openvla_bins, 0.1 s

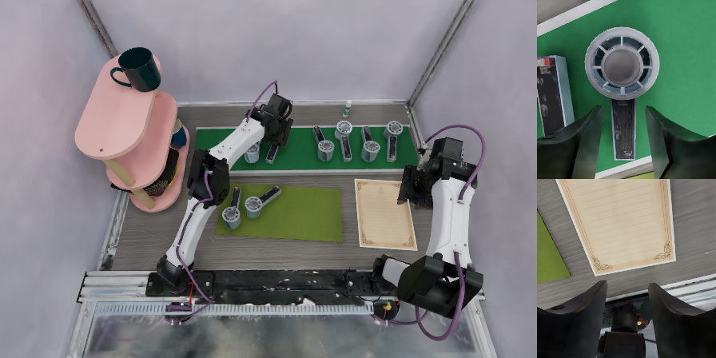R 406 66 853, 11 19 98, 96 25 -16, 43. L 28 -143 1101, 22 -4 98, 93 31 -20, 43. Camera 966, -2 -49 -87

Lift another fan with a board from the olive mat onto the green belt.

128 128 128 128 128 128 126 126 126 116 128 128 128 128
